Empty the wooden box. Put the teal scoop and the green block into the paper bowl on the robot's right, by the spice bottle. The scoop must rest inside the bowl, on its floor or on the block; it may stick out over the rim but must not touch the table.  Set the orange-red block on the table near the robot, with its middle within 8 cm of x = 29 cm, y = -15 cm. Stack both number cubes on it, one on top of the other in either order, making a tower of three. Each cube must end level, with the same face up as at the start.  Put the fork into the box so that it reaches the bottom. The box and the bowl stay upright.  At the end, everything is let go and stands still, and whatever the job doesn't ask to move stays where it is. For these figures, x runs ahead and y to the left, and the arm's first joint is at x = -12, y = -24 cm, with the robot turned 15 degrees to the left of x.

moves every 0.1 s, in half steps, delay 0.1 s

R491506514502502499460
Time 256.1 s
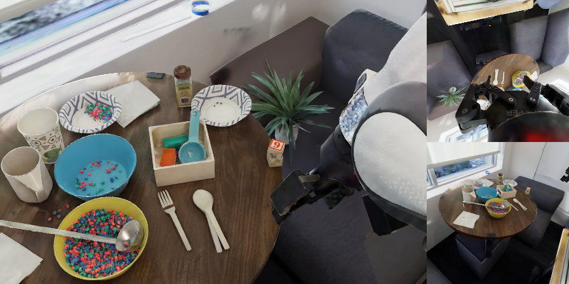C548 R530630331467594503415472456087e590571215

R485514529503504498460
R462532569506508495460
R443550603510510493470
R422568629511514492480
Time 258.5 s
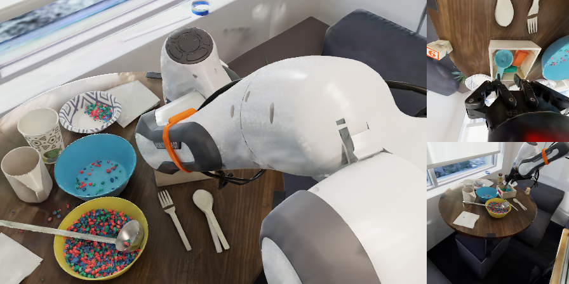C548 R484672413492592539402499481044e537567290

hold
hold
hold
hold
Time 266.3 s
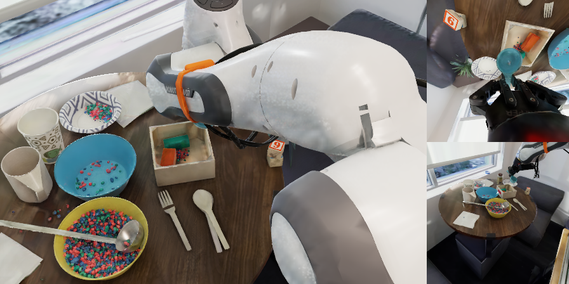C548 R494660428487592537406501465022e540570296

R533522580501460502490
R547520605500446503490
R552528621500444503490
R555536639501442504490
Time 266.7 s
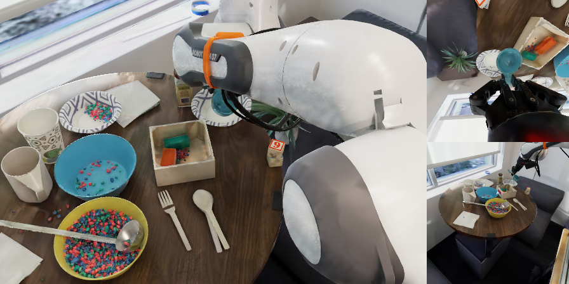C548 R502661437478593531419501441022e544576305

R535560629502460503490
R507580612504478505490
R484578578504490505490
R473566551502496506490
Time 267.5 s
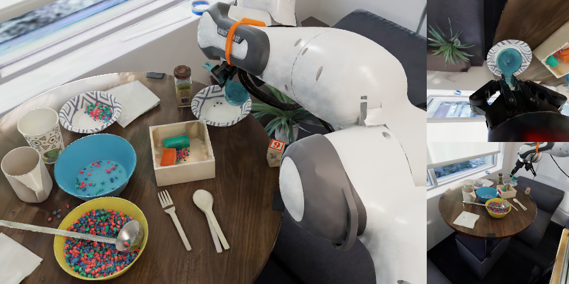C548 R505672453472592527431500428022e546592320

R502512513
R502514513
R504514512
R504510512
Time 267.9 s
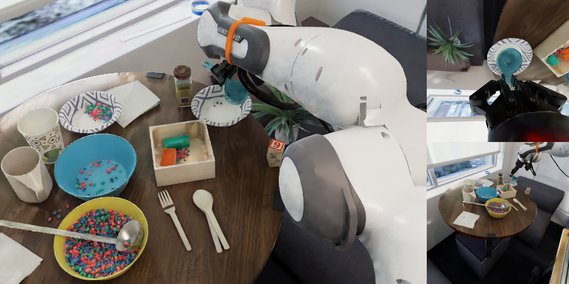C548 R505673454471592527431499428022e546593321

R504506509
R502500506
R500498503
R498496501
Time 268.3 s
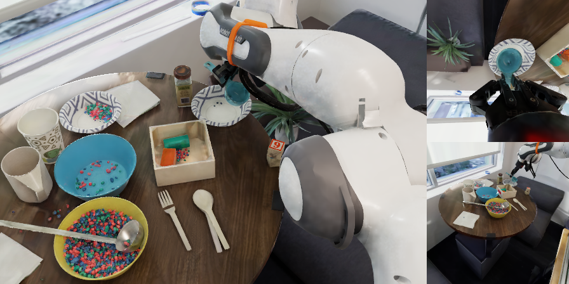C548 R506674455471592527430499428022e546594321

hold
hold
hold
hold
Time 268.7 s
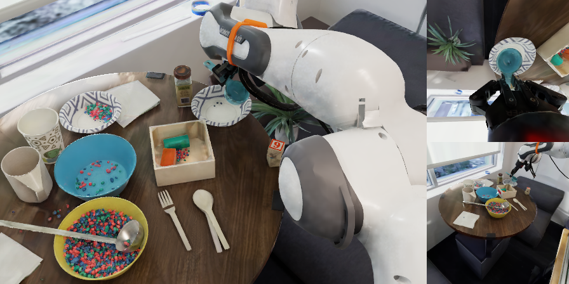C548 R505674455471592527430499428022e546595322

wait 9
R497510502
R493520508
R489536518
R483550528
R481554532
R481552534
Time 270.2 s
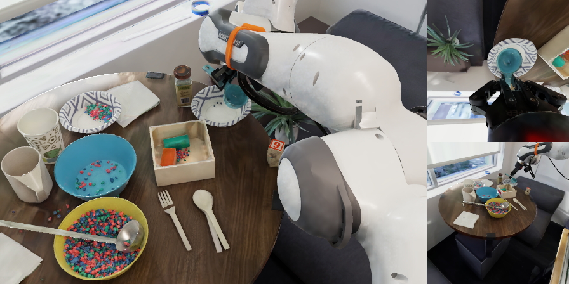C548 R504680456471592527430499428022e546597323

R483540530
R485528526
R489516521
R492506519
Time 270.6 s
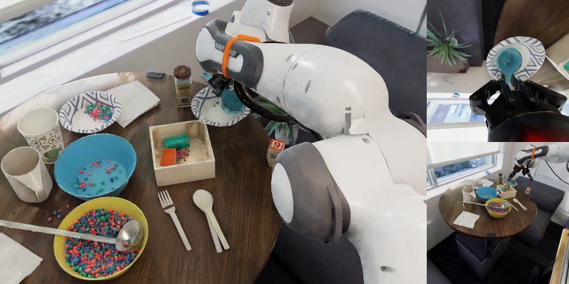C548 R503684457471592527430499428022e545601325

R494502515
R495502514
R495502514502502499518
R494504512502502499518
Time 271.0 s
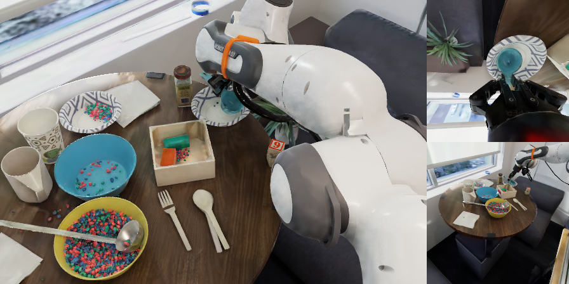C548 R503684458471592527430499428022e545602325

R496504511502502499518
R497506510500502497510
R500504507
R502502503
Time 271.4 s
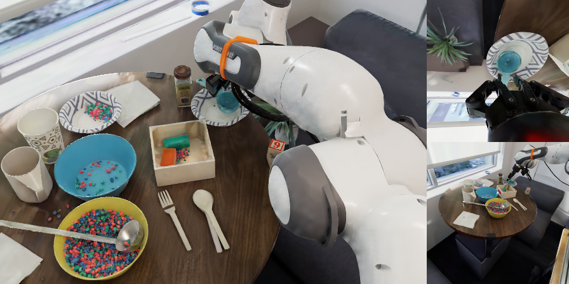C548 R501684459470591528431500428040e544603326

R506502501
R506500498
R505500496
R504500495
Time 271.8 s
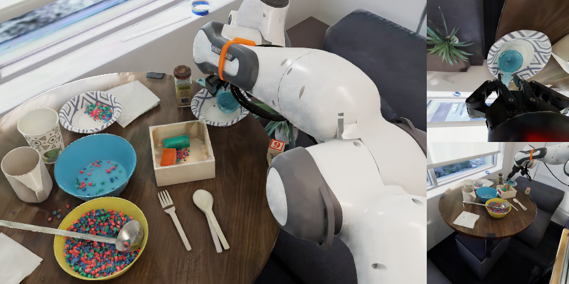C548 R502684460472592528430500429040e544604326

R502500493
R508484487
R513468478
R523430457
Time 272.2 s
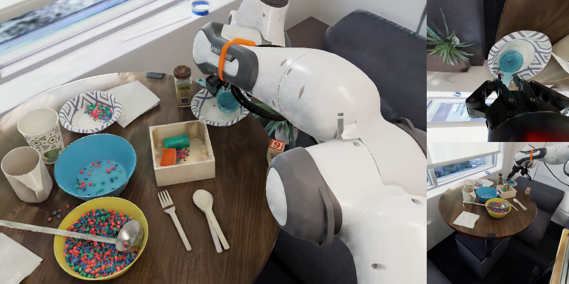C548 R502683460472592529430501429040e544601325

R530398434
R497408397486512495528
R463432365474528489528
R423472342464544482525
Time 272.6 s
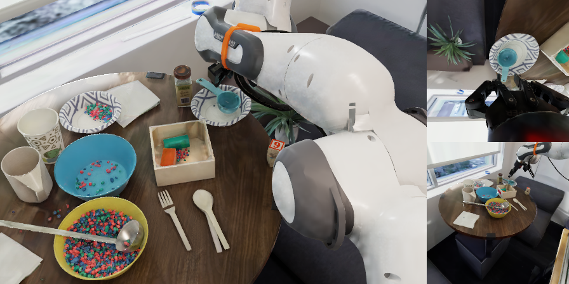C548 R501671451477594525424499435058e541593319

R396502336460554477515
R395516349460554477505
R407520364463554478500
R433516392468546481500
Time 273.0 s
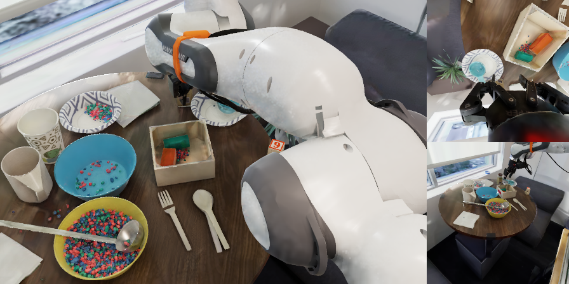C548 R483673429493599510409498458068e533588312

R449508416474540485500
R466504448482528489500
R474506469487520492500
R486508488492510496500
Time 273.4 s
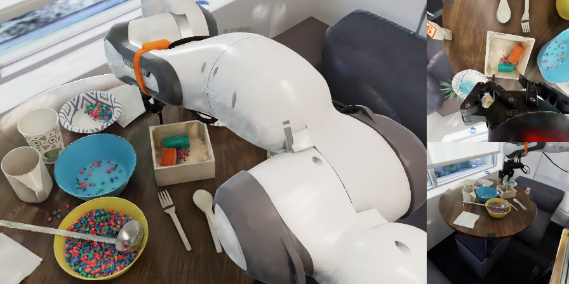C548 R477673420500600500404500473068e528589311

R492508496496506498500
R496506501
R497504500
R495502496
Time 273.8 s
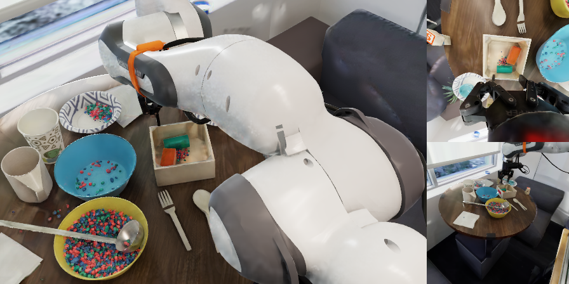C548 R477673420501600500403501475068e527590311

R495502496
R493502498
R493502498
R496502498
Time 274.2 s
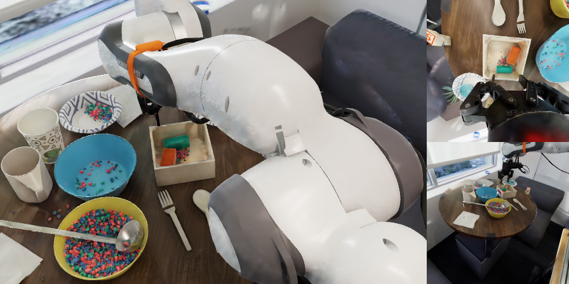C548 R477674420501600499403501475068e527590311

hold
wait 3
R500516500
R500532503498502501500
R501556504
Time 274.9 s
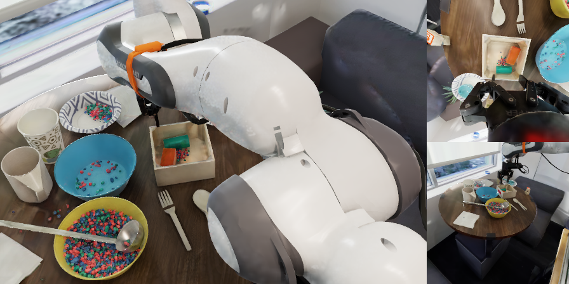C548 R477675420501600499403501475068e526591312

R499574506
R498572507
R496564505504504505500
R497544502504504505500
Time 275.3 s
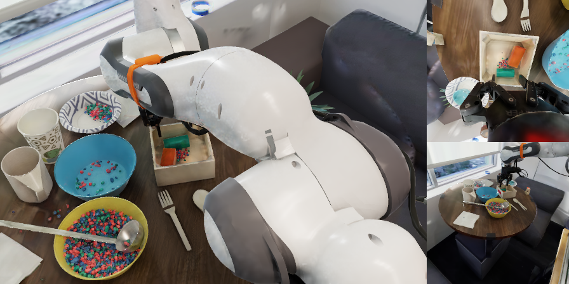C548 R477686420503600498403502475068e525594314

R499526498502504506500
R498516494502502506500
R498512494502502506500
R498518494502502506500
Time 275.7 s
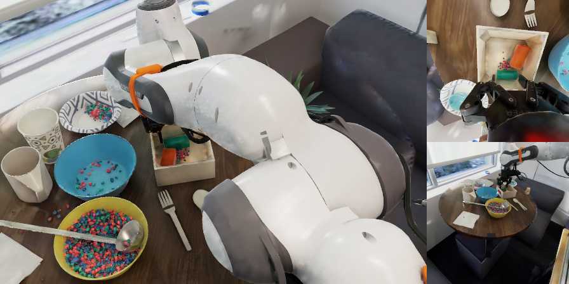C548 R477688420503600498403502475068e525595314

R498522491
R497518492
R497512492
R495506494
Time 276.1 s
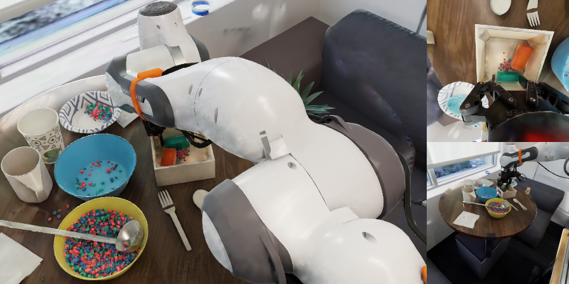C548 R478691420503600498403502475068e525595314

R494502495
R494502495
R495502496
R498500494
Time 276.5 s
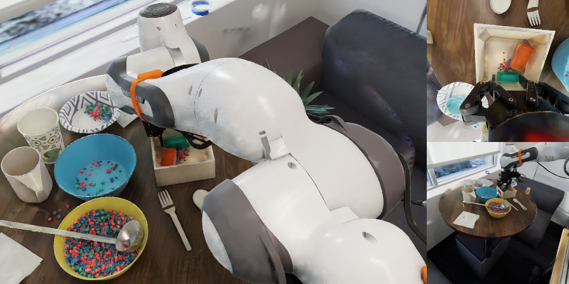C548 R477691420501600499403501475068e525595314

R500498493
R501496492
R502496493
R502496496
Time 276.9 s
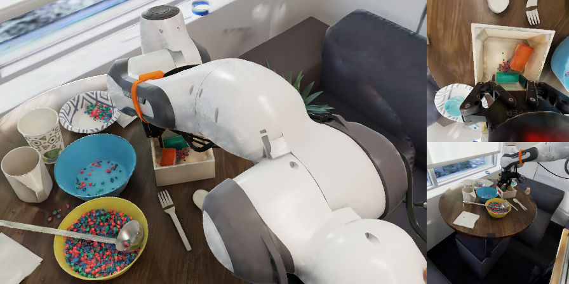C548 R477692419500600499403500476068e525594314

R502496499
hold
hold
hold
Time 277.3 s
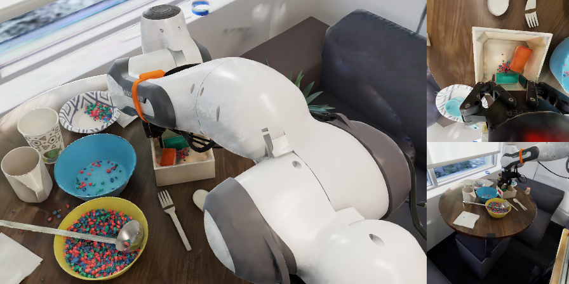C548 R477691419500600499403500476068e525593313

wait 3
R502504503
R506508505
R506508505
R505508504
R502506503
R500504503
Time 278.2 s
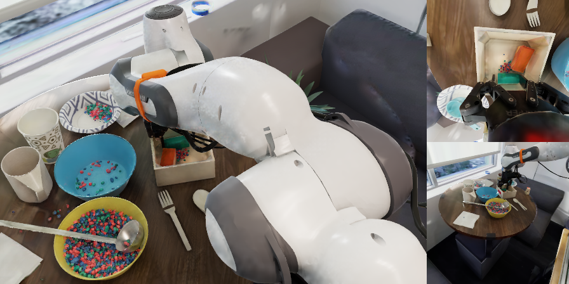C548 R478691419500600499403500477068e526593313

R500504503
R500504503
R500504503500498500460
R500504503500500500460
R500504503500500500460
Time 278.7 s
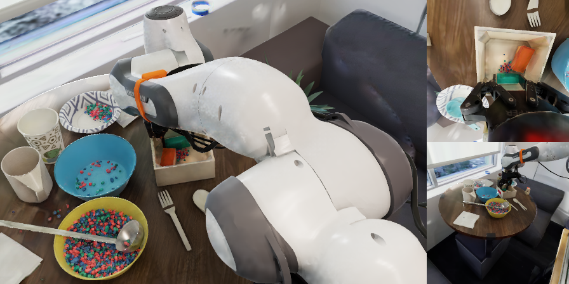C548 R478691419500600499403500476059e526593313

R500504503500500500460
R500504503500500500460
R500504503500500500460
R500504503
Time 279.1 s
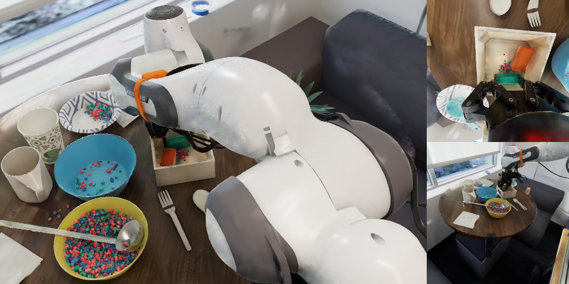C548 R478691419500600499403500476059e526592313

R500504503
R500504503
R500504503
R502486496
R504468489
R505430484
R507394480
R517364490500504497490
R527348499500510497490
R551380524506536495490
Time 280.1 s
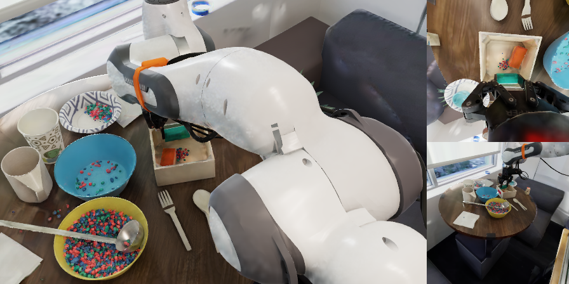C548 R478678420499600500403499476059e527590311

R569418548512562496490
R583456563514582495490
R583476570516590495490
R574492577518586497490
